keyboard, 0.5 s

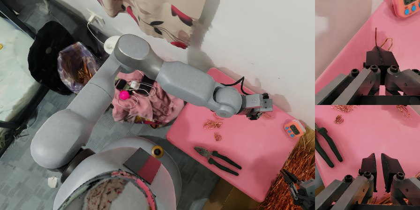R 447 879 -87, -28 71 64, 92 0 40, 11. L 444 978 145, 74 67 -2, -1 -2 -100, 1. Camera 1669, 0 98 17, 100 0 0

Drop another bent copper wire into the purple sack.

L> a93 r12 w34 k9 q15 x1
